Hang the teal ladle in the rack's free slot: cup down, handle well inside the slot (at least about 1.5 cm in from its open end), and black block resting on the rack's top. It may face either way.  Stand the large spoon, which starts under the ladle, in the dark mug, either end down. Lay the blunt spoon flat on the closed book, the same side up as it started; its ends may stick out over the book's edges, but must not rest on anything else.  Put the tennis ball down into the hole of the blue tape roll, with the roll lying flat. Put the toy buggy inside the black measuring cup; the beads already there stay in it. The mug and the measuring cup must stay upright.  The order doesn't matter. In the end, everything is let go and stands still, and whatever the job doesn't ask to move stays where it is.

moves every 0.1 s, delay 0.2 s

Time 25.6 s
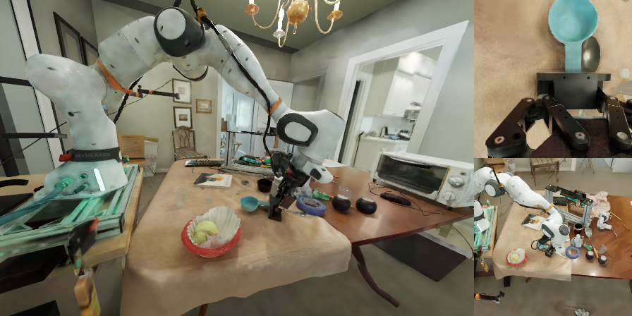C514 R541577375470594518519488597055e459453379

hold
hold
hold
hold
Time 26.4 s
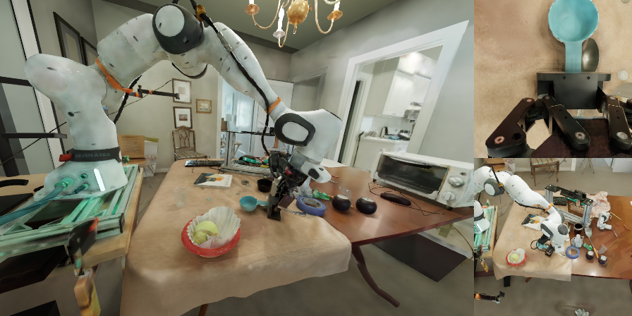C514 R541577376471594519519486597055e458451379

R489412517504496499490
R481408528508493497490
R473419536516485491490
R469432541523479486490
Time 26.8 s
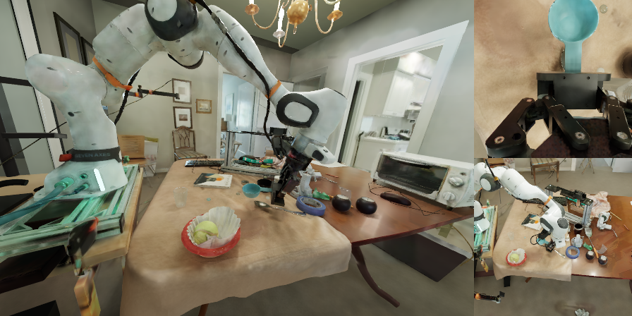C514 R542560378474594521517483597055e453442378

R467444542528476481490
R470452539529476477490
R472456538529477473490
R474457538528477471490
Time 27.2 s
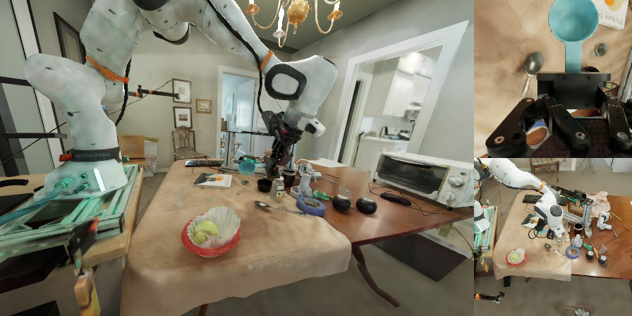C514 R537541392481591538493460591055e442427377

R475457540527478468490
R476457541526479466490
R477458542524481464490
R478459542523483463490
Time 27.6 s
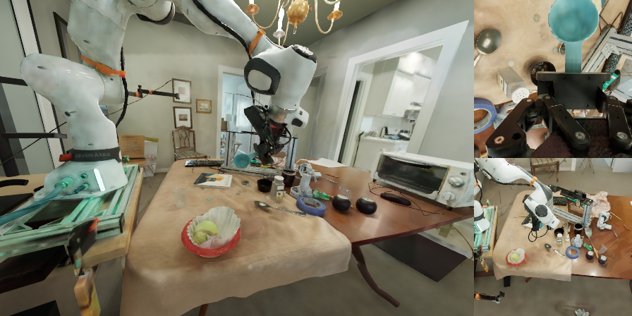C514 R529530405494579562458442570055e431417373

R479461542522485461490
R480462543521486460490
R481463544521488459490
R481463545520489458490
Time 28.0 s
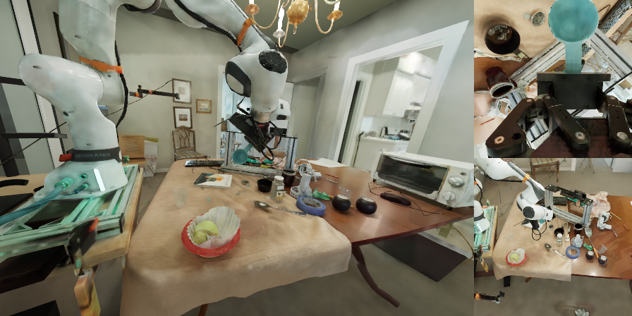C514 R522521419507560580427449545055e421411373

R480463549520491458490
R480462551521492457490
R486463560517494465490
R492464569513496473490
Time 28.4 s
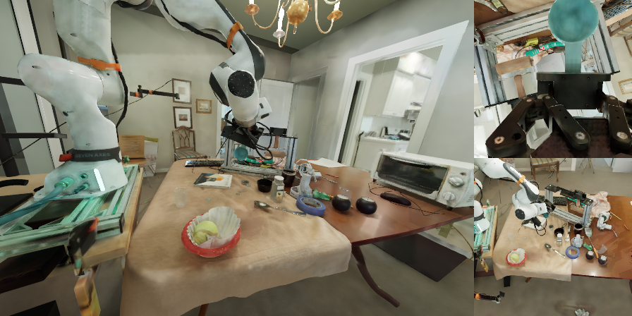C514 R514515433518539590407476529055e416408375

R502468570509498483490
R510470569506498489490
R516475554504499493490
R522478542503500495490
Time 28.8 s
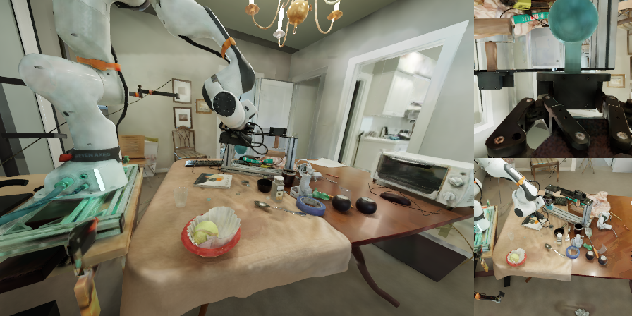C514 R509511452522524595403496523055e415407378

R525480526503501496490
R525483515503501497490
R524485509504501497490
R523485507504501497490
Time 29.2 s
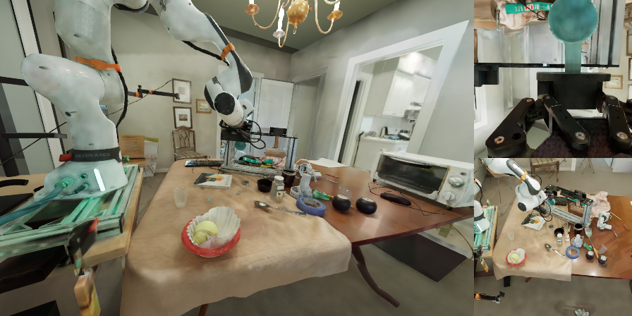C514 R508509463521524595402499522055e414407381

R522485507504501497490
R522485507504501497490
R520486507503500498490
R514489506503500498490
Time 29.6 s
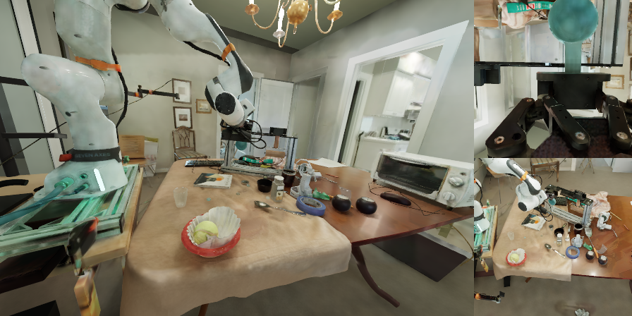C514 R509508464522523595403499523055e415408381

R508493504
R503497502
R499498500
R497498499
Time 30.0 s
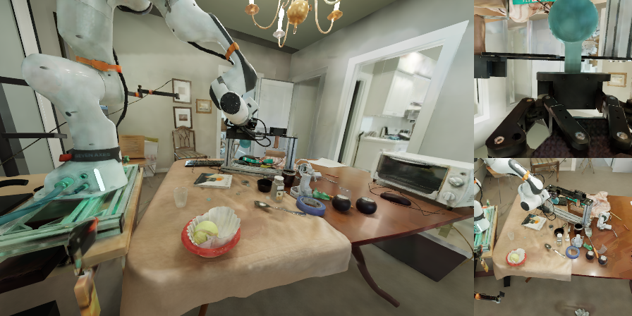C514 R514506465523521595403500523055e417409381

R497498499
R497498499
R497499499
R497499499
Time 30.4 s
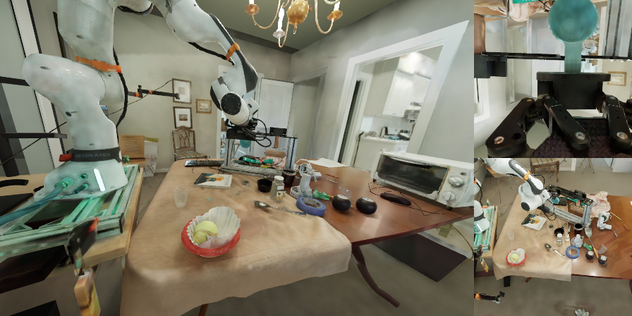C514 R514506465523520595403500523055e418409381

R497500499
R497500499
R497500499
R497500499
R498499499
R499499499
R499498499
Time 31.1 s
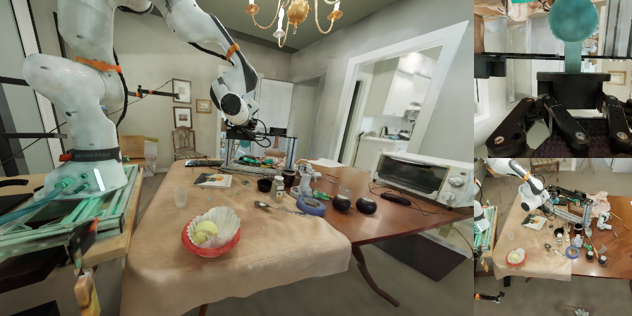C514 R514506465523520595403500523055e417409381

R499498499
R499498499
hold
hold
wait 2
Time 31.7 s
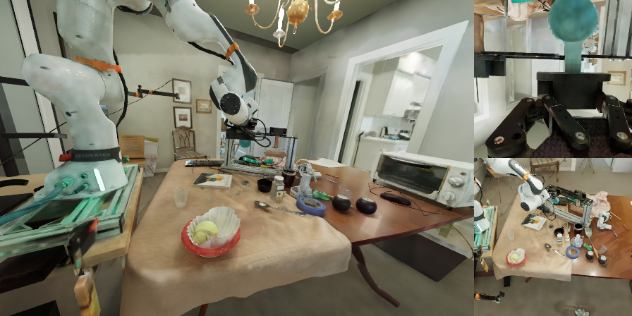C514 R514505465523520595403500523055e417409381

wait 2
R506505511499499501490
R511509522
R515512532
R519515539498499501490
R521516542
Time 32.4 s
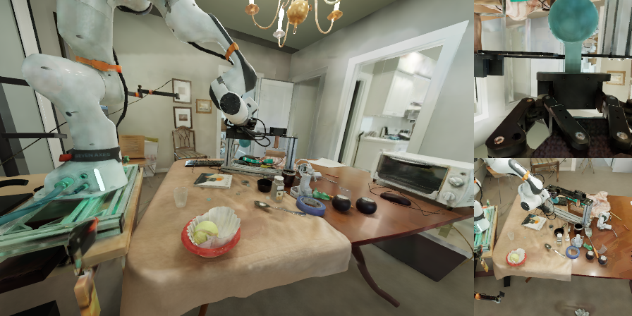C514 R513505467522519596403500522055e417409382

R521515543
R519513539
R518511535
R516511528
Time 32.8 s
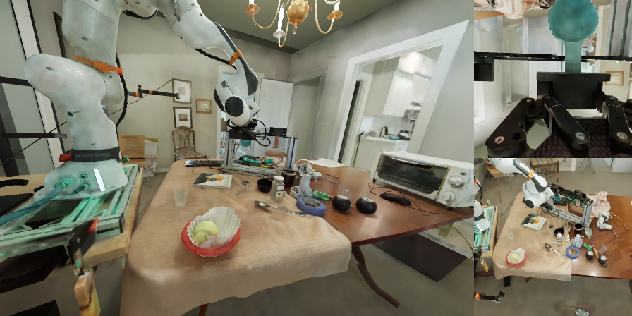C514 R515506477520520596402500521055e421411384

R515511522
R513513516
R511514512
R510513510
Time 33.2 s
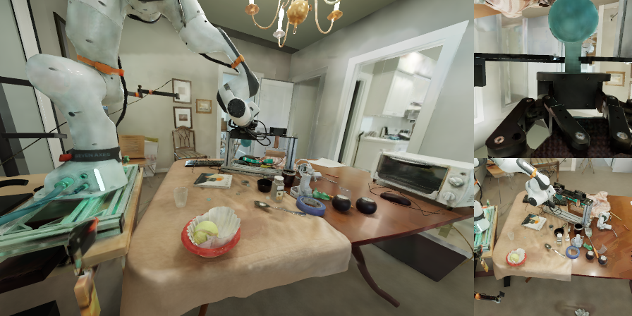C514 R517507484520520596402500521055e424413387

R510512508
R509510508
R509509508
R509509507
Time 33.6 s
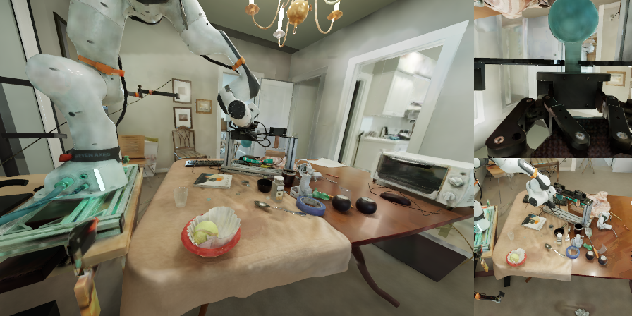C514 R517508485520520596402499521055e426414387

R509509507
R508508507499500500530
R506506505500500500530
R504504502500500500530
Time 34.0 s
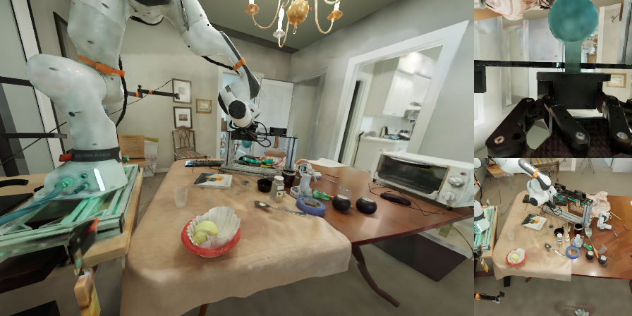C514 R518509486521521596402500521055e427415387

R502503499500500500522
R497501485500500500512
R493500473
R488499449
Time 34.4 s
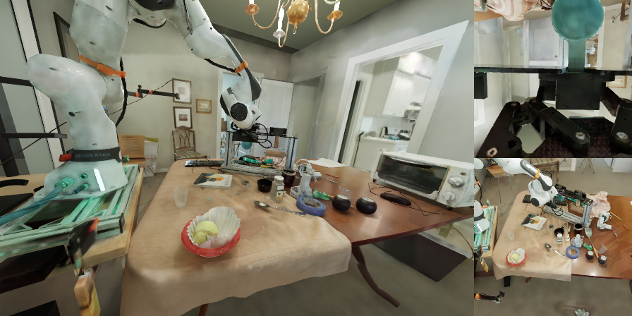C514 R520511487521521596402500521083e429416387

R480499430
R480501422499498500500
R483504423499497500500
R494512438491496500494
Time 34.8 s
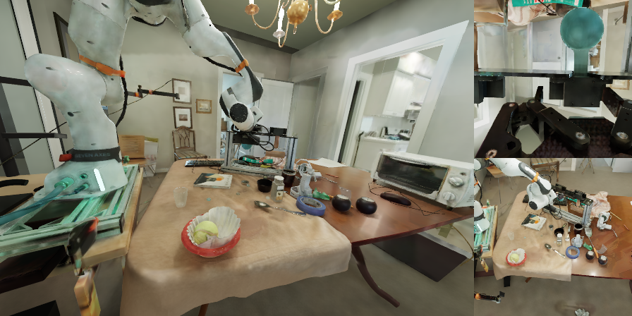C514 R522513475523522595403500524084e428415385

R504520453484495500494
R515529464474493500488
R526535469467493501492
R534540472463492502486
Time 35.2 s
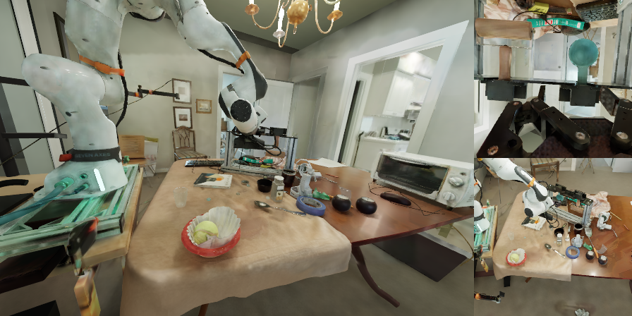C514 R524519456523531592403504522077e427414380

R539544473461492503492
R540548473462492503486
R541552471462492504493
R541554469462491504487
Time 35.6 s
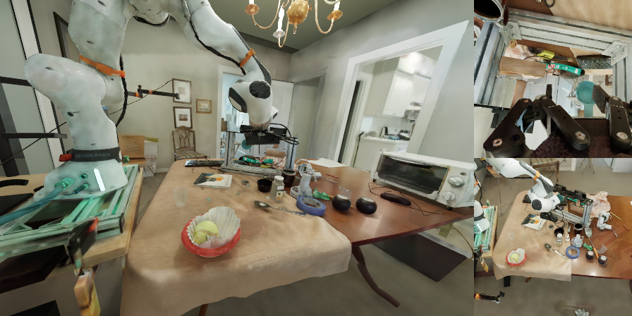C514 R533530447516563576401512511060e431417383

R542556467462491505492
R543555467462491506484
R543555466462491507490
R538551468467493508489
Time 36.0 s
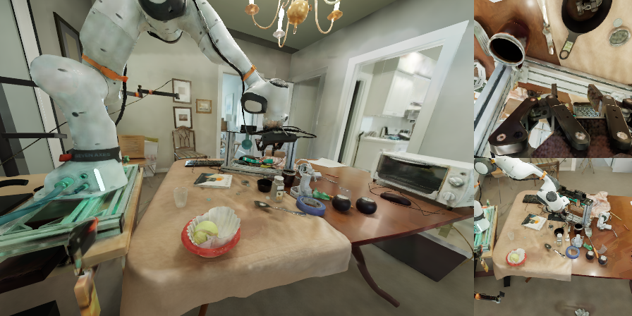C514 R544544439509587548401512496047e439426391

R535547468472494508500
R528539471480497506500
R523531472486499505500
R513519477491501505500
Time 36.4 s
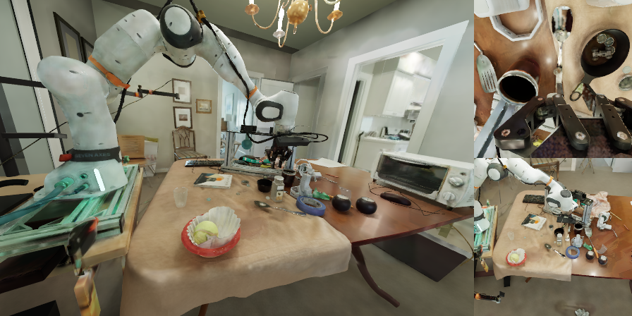C514 R555558433503598520402506484034e448440399

R505509481493502505500
R500502485495502505500
R496499486495502505500
R494498486496502505500
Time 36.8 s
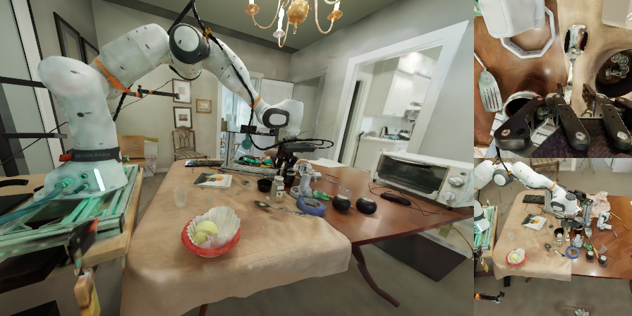C514 R561564430502599514402505482034e453449401

R493499485496502505500
R494500487496502504500
R495501491498502503500
R497501496
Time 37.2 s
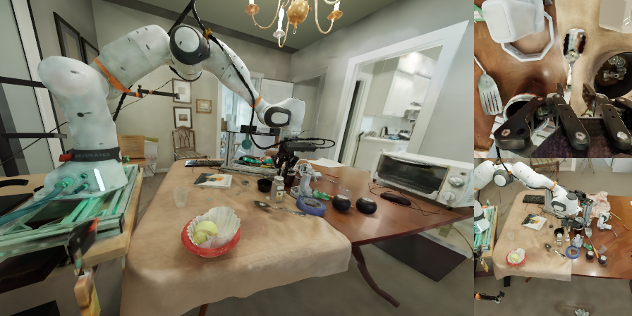C514 R561564428500599512402502482034e453450401

R498501500
hold
hold
hold
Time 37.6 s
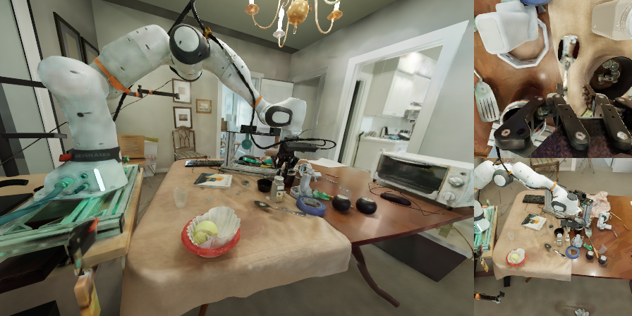C514 R560564426498599510401499484034e454450401

R499513503500499499500
R499526505500498499500
R499538506
R501545508
R504541507500498497500
R506534507501498497500
R508523506501499497500
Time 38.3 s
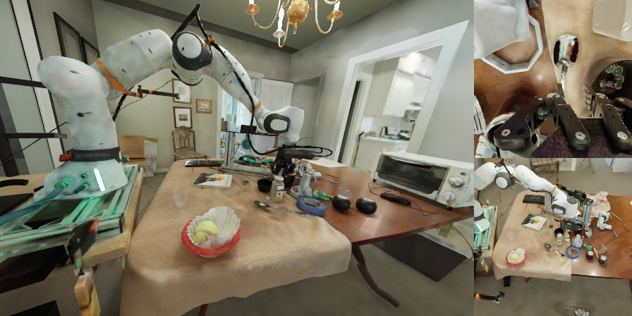C514 R558573427496599509401497483034e455454402

R508516505502499497500
R509510504502499497500
R508508504502499497500
R507505504502499496500
